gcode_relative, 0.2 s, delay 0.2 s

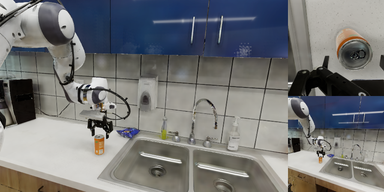R 651 88 96, 1 0 -100, 1 100 0, 86. Camera -95 -365 516, 95 26 -19, 27 -96 4

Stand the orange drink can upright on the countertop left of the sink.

G91 G1 X0.0 Y0.0 Z5.5
